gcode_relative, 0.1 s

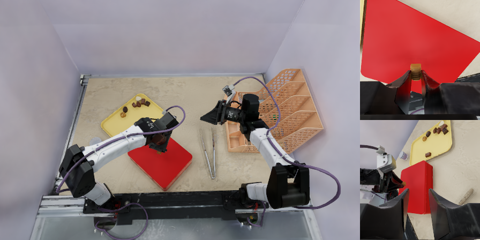R 316 -127 225, 43 87 -24, 56 -47 -68, 35. L 213 71 128, 32 -10 -94, -35 -94 -2, 18. Camera -144 10 979, 51 -3 -86, -3 -100 2

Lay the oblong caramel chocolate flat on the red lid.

T1 G91 G1 X0.0 Y0.0 Z0.0 A0.0 B0.0 C0.0 S35.3
T2 G91 G1 X0.2 Y0.7 Z-5.4 A0.0 B0.1 C0.2 S4.5
